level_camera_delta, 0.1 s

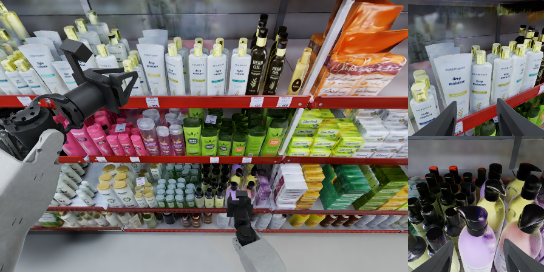R 135 827 419, -1 31 95, 100 1 1, 51. L -180 239 422, 49 0 87, 87 0 -49, 41. Base. Camera 1042, -1 73 68, 100 1 0

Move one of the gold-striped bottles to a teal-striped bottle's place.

R497478482501499500489 L500500500500500500500
